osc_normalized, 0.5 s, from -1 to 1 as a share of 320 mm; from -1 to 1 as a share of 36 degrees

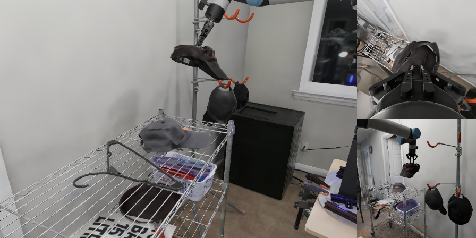R 675 297 365, 22 44 -87, 67 -72 -20, 19. Camera 38 1210 406, 60 -72 -34, -77 -64 0

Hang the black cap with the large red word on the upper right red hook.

[-0.208, -0.337, 0.056, 0.246, -0.309, -0.188, 0.99]
